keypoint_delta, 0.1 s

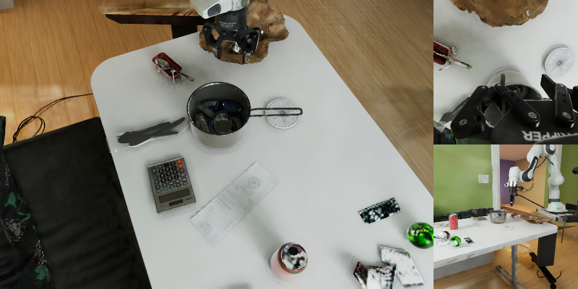R 47 655 606, 7 100 -6, 96 -9 -28, 65. Camera 823, 1 89 46, 100 -1 0

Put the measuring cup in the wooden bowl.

R486506450506499471503497500
